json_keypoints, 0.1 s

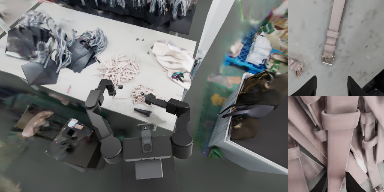R 512 -79 21, 32 -15 -94, 70 -63 34, 21. L 569 280 103, 0 -1 -100, -98 -19 0, 36. Camera -139 9 1354, 47 -1 -88, -7 -100 -2
{"right": {"points": [474.4, -60.4, 133.6, 498.2, -66.1, 14.4, 526.5, -91.7, 28.1]}, "left": {"points": [569.8, 281.0, 222.8, 542.1, 275.2, 103.0, 596.7, 285.6, 102.7]}}

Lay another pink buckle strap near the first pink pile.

{"right": {"points": [474.4, -60.3, 133.7, 501.9, -69.5, 16.3, 522.6, -88.2, 26.4]}, "left": {"points": [569.8, 281.0, 222.9, 541.8, 275.1, 103.0, 597.0, 285.7, 102.7]}}
